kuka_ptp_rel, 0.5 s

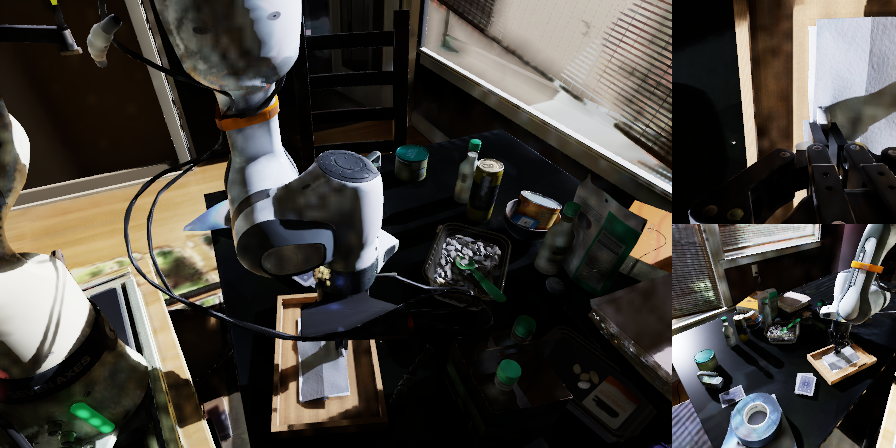R joints -16 21 3 -158 2 177 -77, 348 -77 44, -3 3 -100, -89 46 4, 9. Camera 161 -406 623, 37 66 -65, 86 -51 -3

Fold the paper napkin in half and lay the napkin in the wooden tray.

PTP_REL {A1 -0.01, A2 0.64, A3 0.05, A4 0.29, A5 0.13, A6 0.36, A7 0.00}
GRIP(0.1)
